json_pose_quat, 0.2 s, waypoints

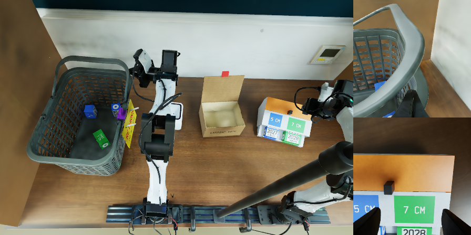R 396 -400 215, 55 -15 -82, -26 -97 0, 60. L 505 376 304, 32 93 -19, 95 -32 2, 0. Camera -119 211 940, 54 -3 -84, 0 -100 4
{"right": {"position": [0.396, -0.400, 0.215], "rotation": [0.038, 0.946, -0.126, 0.297], "gripper": 0.060}, "left": {"position": [0.505, 0.376, 0.304], "rotation": [0.365, -0.623, -0.455, -0.521], "gripper": 0.000}}

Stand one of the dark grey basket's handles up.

{"right": {"position": [0.396, -0.400, 0.216]}, "left": {"position": [0.502, 0.385, 0.307], "rotation": [0.361, -0.636, -0.449, -0.514]}}
